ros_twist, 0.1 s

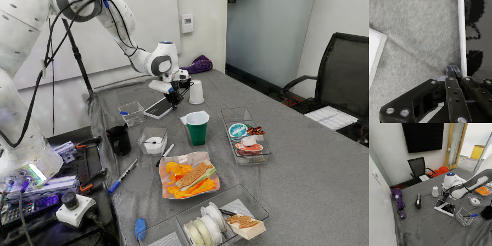R 612 204 13, 1 0 -100, -35 94 -1, 0. Camera 264 -728 588, 32 76 -56, 90 -44 -8

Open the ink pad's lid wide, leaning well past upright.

twist: {linear: {x: 0.016, y: -0.038, z: 0.087}, angular: {x: 0.09, y: 0.04, z: 0.02}}
gripper: {position: 0.040}
